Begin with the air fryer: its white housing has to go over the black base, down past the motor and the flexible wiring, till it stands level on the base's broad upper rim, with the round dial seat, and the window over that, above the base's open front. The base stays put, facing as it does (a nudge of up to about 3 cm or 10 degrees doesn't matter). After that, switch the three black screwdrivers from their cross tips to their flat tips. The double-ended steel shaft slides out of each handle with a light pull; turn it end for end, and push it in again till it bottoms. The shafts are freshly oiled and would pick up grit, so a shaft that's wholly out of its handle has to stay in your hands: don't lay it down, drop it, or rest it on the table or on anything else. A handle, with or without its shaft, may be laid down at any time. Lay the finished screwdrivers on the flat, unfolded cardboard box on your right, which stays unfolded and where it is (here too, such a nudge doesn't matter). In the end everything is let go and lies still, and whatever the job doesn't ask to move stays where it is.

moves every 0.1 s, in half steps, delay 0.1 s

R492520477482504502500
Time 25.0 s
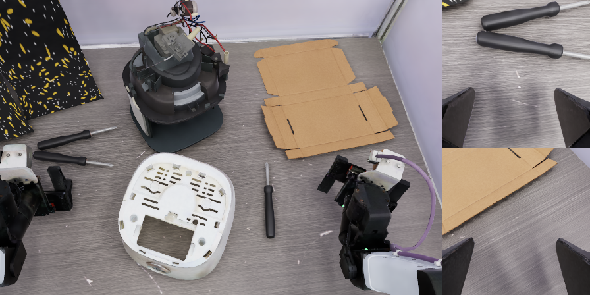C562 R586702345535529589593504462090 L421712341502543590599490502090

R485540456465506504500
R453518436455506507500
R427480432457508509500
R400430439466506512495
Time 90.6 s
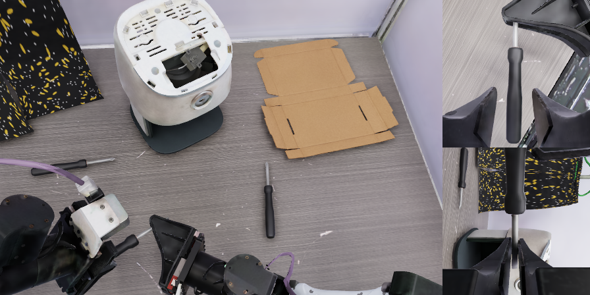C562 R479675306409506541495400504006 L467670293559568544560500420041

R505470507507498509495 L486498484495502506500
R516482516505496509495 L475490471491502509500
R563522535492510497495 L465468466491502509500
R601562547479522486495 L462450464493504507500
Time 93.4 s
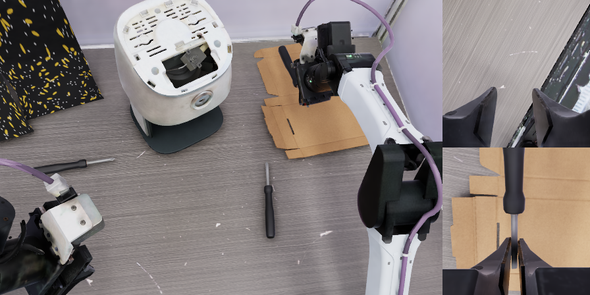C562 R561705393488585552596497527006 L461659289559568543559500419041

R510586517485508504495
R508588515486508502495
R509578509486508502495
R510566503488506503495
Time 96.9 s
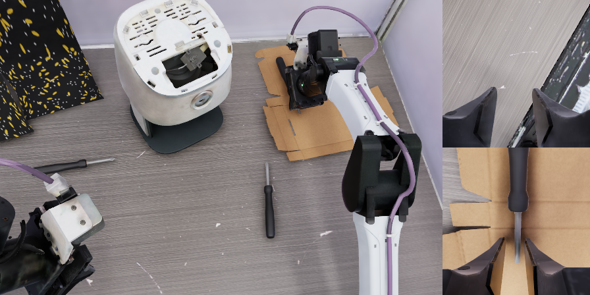C562 R560720398488588547597501523020 L461658289559568543559500419041

R505506494
R506492485 L503504512506516499500
R509476473496500498500 L504506523514534498500
R507438454498502504500 L485528567520544498500
R505398438499504508500 L467552599522548500500
R478370427508508523500 L448582623515546506500
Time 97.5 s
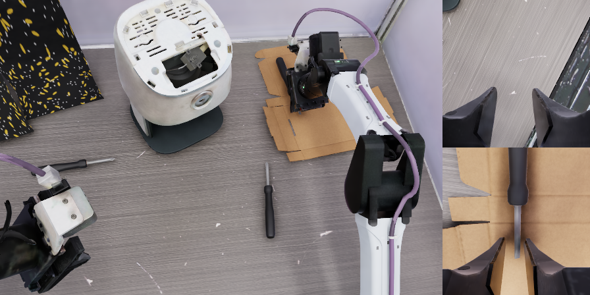C562 R561720394488589544597501523020 L458658296562564545554506416041

R448340438522514539500 L442598628511546507500
R408326442536522558500 L442598622510546505500
R379326445544526573500 L441592618512544503500
R364342437544528579506 L441576614514542500500
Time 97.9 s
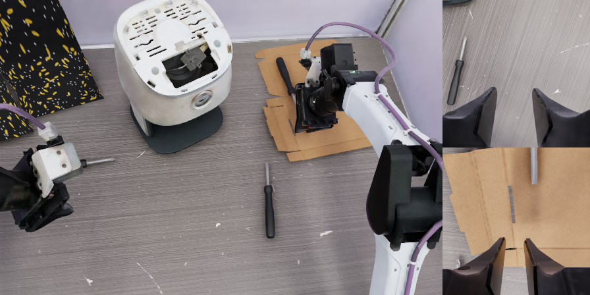C562 R559711375482590539598515513020 L446674318563569536544507410041

R355356430541526583506 L443564619516542498500
R349360429541524583507 L443564619512540497500
R353360426541526585500 L443570613509538495500
R361354429541528585500 L449568603505532494500
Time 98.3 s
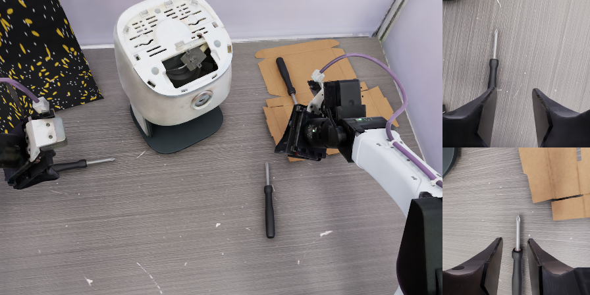C562 R546703358465581547592540499026 L435685338565570530531512406041

R365350429543530585500 L454566594503528492500
R369350427543532587500 L474564557499518492500
R375350426543536587500 L491566525497512490500
R385348427543540589506 L510556485489506487500
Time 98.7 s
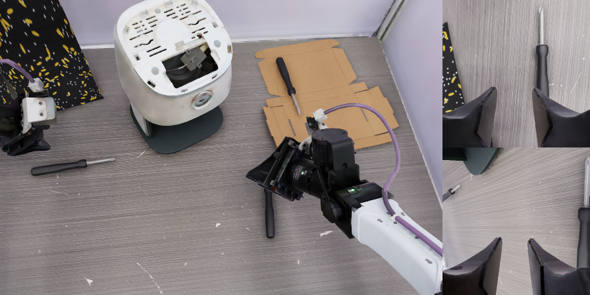C562 R529695338450564559574567490028 L424697359566570526519518404041

R393344432544546591506 L517544472487502487500
R399336427544546595506 L518532468487502487500
R404332423544546599500 L518528464485502486500
R413336416538542599500 L518520464485502486500
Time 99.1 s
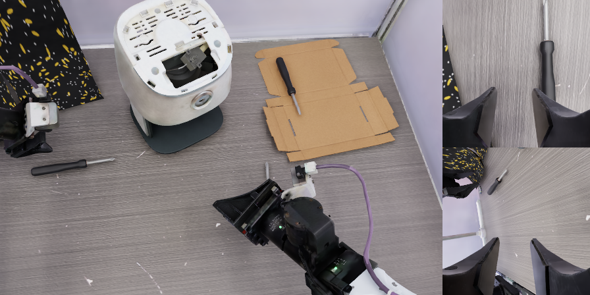C562 R511688320444543571550586488034 L424703361566570526517519403041

R423344413532538598500 L518520464485500486500
R436370421523528585500 L518520464485500486500
R449396428514520572500 L518520464483500486500
R465418448510512553500 L516514467485500486500
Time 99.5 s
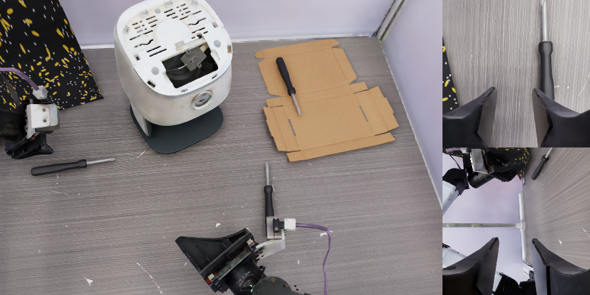C562 R495679301440518578523597496035 L424704360567570525517519403041

R470432459506504541500 L511506477489500491500
R484434476504502535500 L506506483493500493500
R489436487505502531500 L503504488494500497500
R493434493505502529500 L503502494
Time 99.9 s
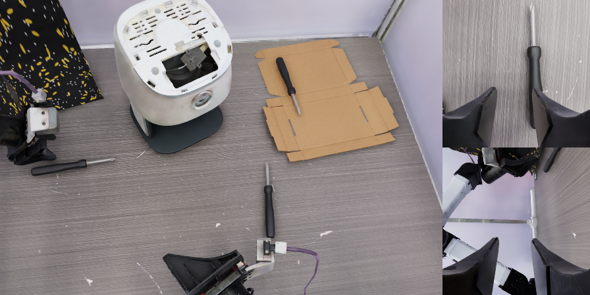C562 R489678294441510580514599497035 L426705357570568522518513403041

R493438491505500527500
R493440489503498525500
R491442489503498525500
R493446491504498523500
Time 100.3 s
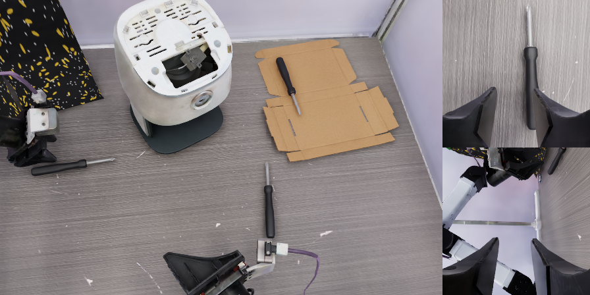C562 R489676294442508581510599498035 L426706356571567521518512402041

R494450495504498521500
R496460500502500514500
R496474500501500508500
R496488500
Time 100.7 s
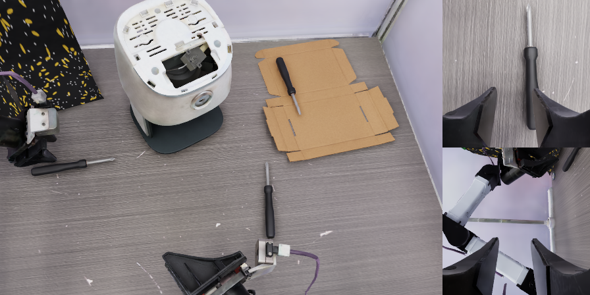C562 R489671293441502581503600499035 L426706356571567521518512402041

R494496499
R496502500
R498504500
R498508500
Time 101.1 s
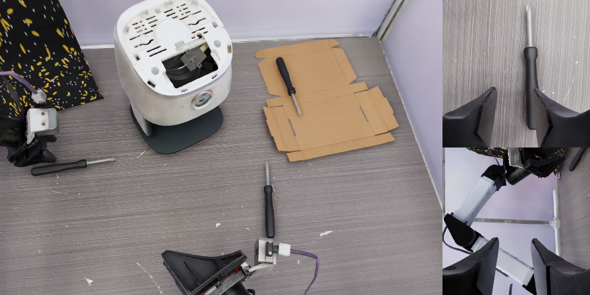C562 R489669293441500581500600499035 L426706356571567521518512402041

R500508500
R500508500
R500506500
R500504500
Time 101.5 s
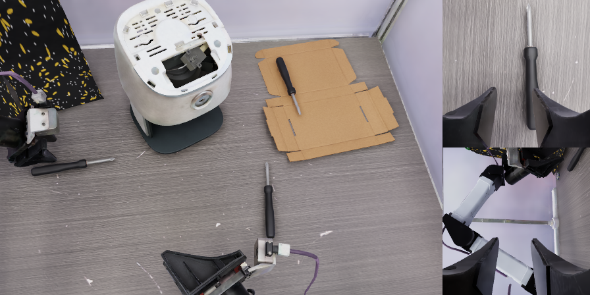C562 R489669293441501581501600499035 L426706356571567521518512402041

hold
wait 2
L498512498498496500500
L501524494496492498500
L504542482490490497505
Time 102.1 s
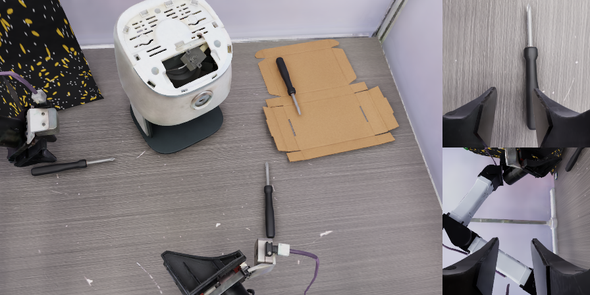C562 R489670293441502581502600499035 L426706356571567521518511402041

L507552475486490496505
L507552477484494496500
L504554482484496496500
L501550488484498496500
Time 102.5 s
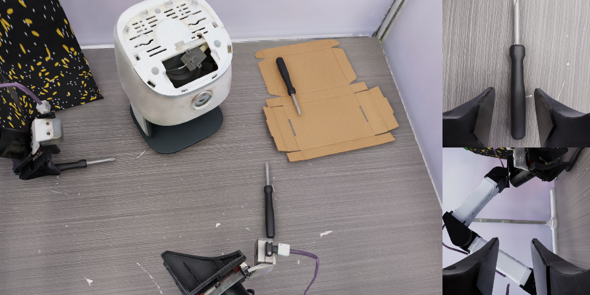C562 R489670293441502581502600499035 L427713352571567519521505402045

L501542488486498496500
L501524492492498497486
L500508498498498500486
L500508498498498500489
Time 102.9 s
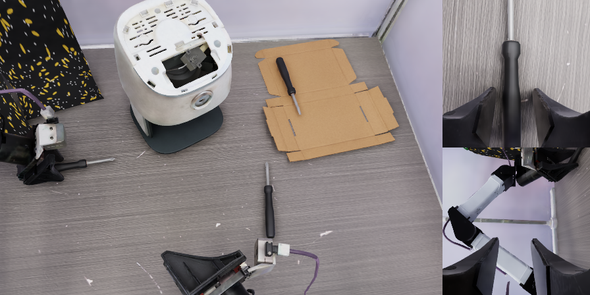C562 R489670293441502581502600499035 L427718351572567516522500402038

L500508496
L500508496
L501508494
L501508494496498500468
L501508494496498500468
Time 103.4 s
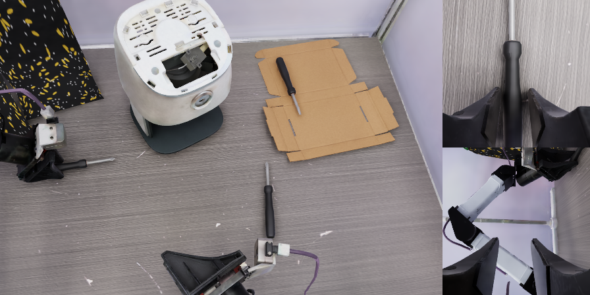C562 R489670293441502581502600499035 L427718351572567516522500402032

L501508494496500500479
L501508492496500500480
L501508492496500500480
L501506492496500500480
L502486484492500499490
L505466476486500498490
L506432479488496499490
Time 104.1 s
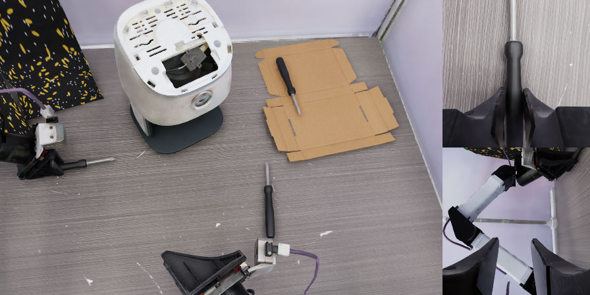C562 R489670293441502581502600499035 L427718351572567517522500403020

L508396483490490499490
L525372471500480502490
L542348462511472505490
L568346427513468505490
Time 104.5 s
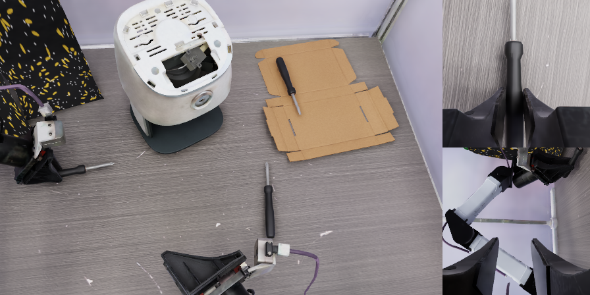C562 R489670293441502581502600499035 L429713345572568513528489405020

L583358404512464503490
L584382392506460503490
L580396390502456502490
L576402396502454504490
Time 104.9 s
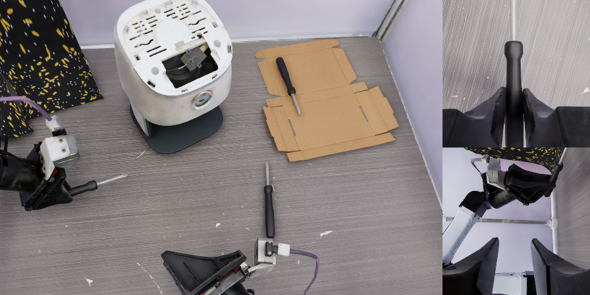C562 R489670293441502581502600499035 L440696328568570522539491408020

L571402399504450504490
L568406407508452505490
L564408412512454503490
R487500507500496502500 L556420428512464499490
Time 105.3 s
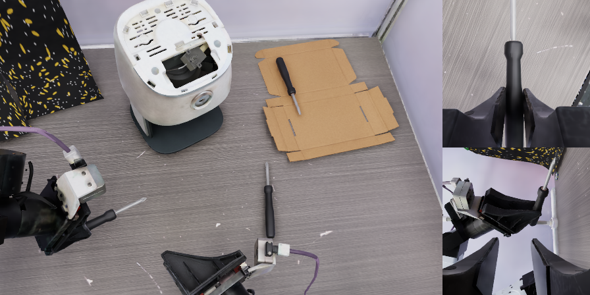C562 R489670293441502581502600499035 L456682305560573533553494416020

R474498515500494502500 L547430441512470497490
R462500532500494502500 L534444463513482495490
R457500548 L530448481515492494490
R465500546500500500500 L518450502517494492490
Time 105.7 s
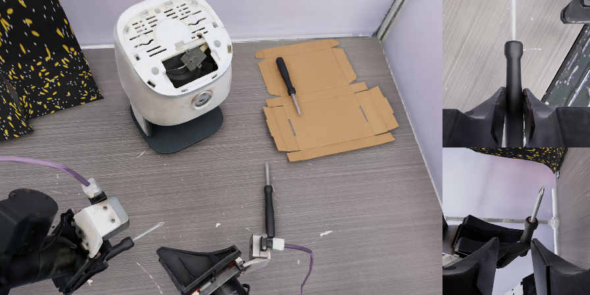C562 R486670296440501580501600499035 L464676291557574536557496418020

R474500539500502500500 L510448517519492490490
R483500522 L508448523519492490490
R489502513 L508446523519494488490
R493502507 L510446521519498488490
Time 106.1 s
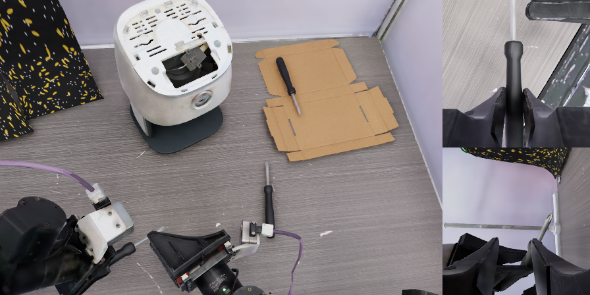C562 R483669301441501580501600499035 L465677290555575537559496419020

R493502507 L510446521519498488490
R493502507 L510448519519498488490
R493502507 L510458517517500490490
R495502506 L509474513511500493490
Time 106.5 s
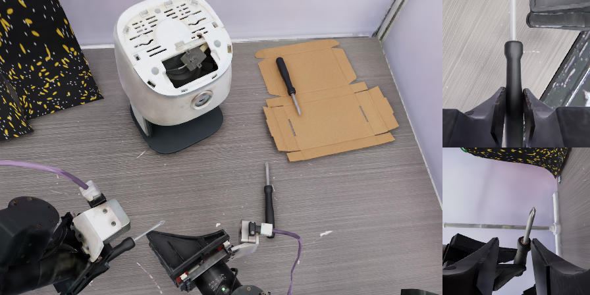C562 R482670301440501580501600499035 L465672291557571541560499420020

R500502504 L507490509
L506498505
L504502502
hold
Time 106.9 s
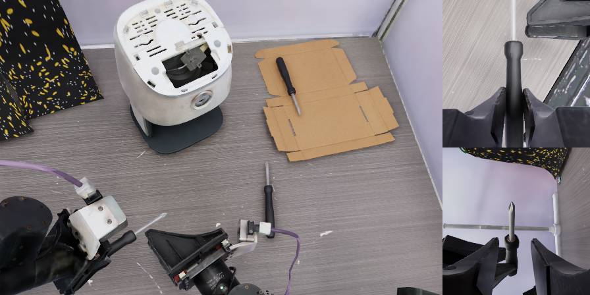C562 R482670301441502581501600499035 L466670293559568544560500420020

hold
hold
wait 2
R487500507498496502494
R476498514496494504494
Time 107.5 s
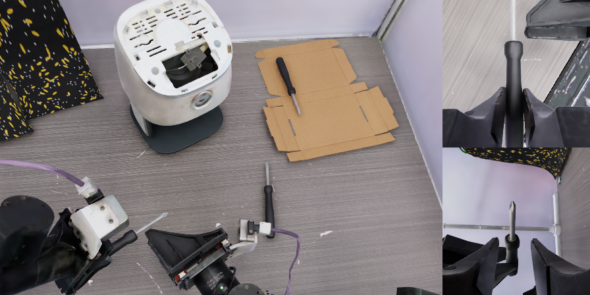C562 R482670301441501581501600499035 L466670293559568544560500420020

R472496521496496504488
R476494521498498504492
R485498510498498502494
R492504503
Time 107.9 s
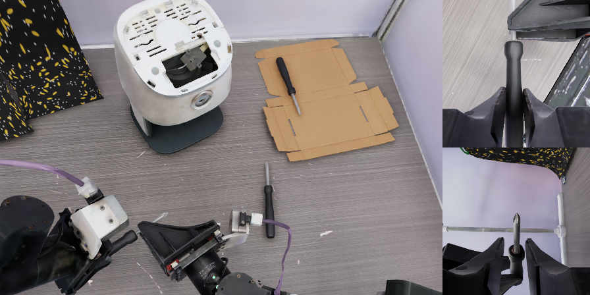C562 R478669305440501580498600498023 L466670293559568544560500420020

R496504500
hold
hold
hold
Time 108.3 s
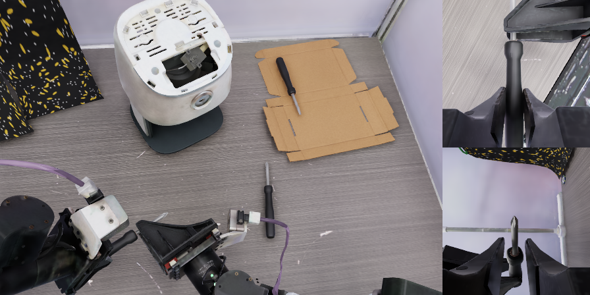C562 R478669305440501580498600497022 L466670293559568544560500420020

R500500500500500498478
R500502500500500498478
R500502500500500498487
R500500498500500500495
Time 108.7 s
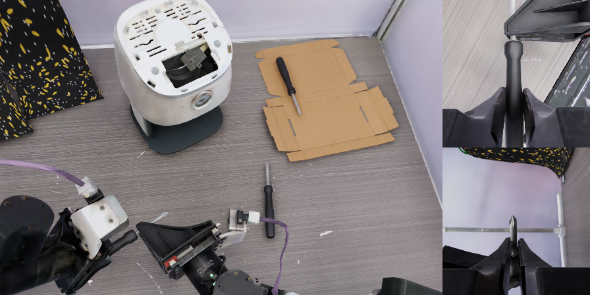C562 R478669305440501580498600497006 L466670293559568544560500420020

R500500498500500500495
R500500498500500500495
R507500507500504498495 L493508493496500504490
R516502518500510498495 L485516486493500507490
R525504527500516498495 L478524480489498511490
R534506538498520498495 L471532471484498514490
R543506547498524498495 L464540464480498518490
R552508556498528498495 L456546457478498520490
R562508561498530496495 L449548448476498521490
R569508566500530496494 L446548440474500521490
